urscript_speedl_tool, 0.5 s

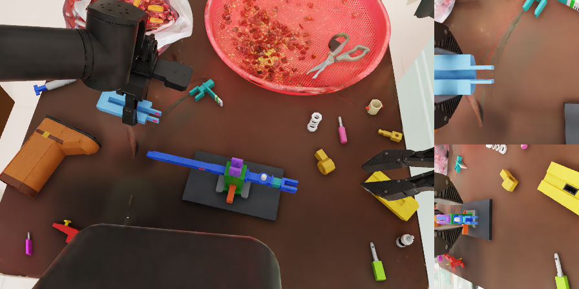R 290 640 254, -68 71 16, -22 0 -98, 32. L -196 745 472, -19 98 10, -25 5 -97, 56. Camera 819, 0 89 45, 100 0 0

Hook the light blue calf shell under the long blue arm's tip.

speedl(in_tool([0.000, 0.000, 0.000, 0.00, 0.00, 0.00]), a=5) # right
rq_move(177) # right
speedl(in_tool([0.065, 0.126, 0.008, -0.02, -0.03, 0.08]), a=5) # left
rq_move(150) # left
